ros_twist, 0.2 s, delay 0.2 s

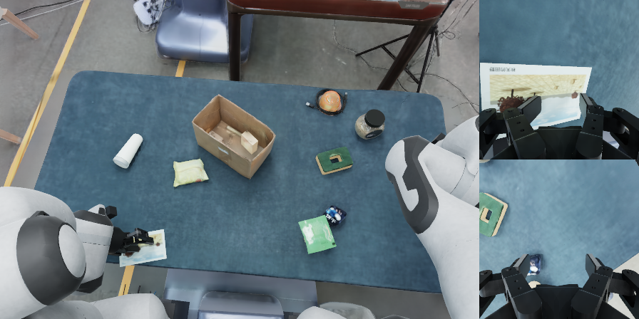R 396 -434 240, 0 1 -100, -64 -77 -1, 70. L 216 292 26, 8 -50 -86, 39 -78 49, 50. Camera 66 -10 1087, 40 3 -92, 10 -100 1

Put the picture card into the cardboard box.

right_twist: {linear: {x: 0.000, y: 0.000, z: 0.000}, angular: {x: 0.00, y: 0.00, z: 0.00}}
right_gripper: {position: 0.070}
left_twist: {linear: {x: -0.054, y: 0.081, z: -0.001}, angular: {x: 0.01, y: 0.01, z: -0.02}}
left_gripper: {position: 0.050}
